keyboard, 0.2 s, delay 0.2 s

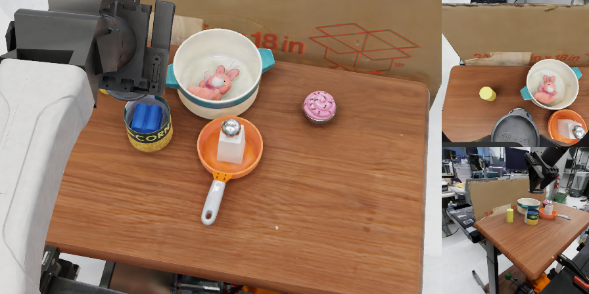R -112 638 424, 10 78 61, 99 0 -17, 62. Camera 798, 0 89 46, 100 0 0

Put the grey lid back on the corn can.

> d2 f11 w3 x11
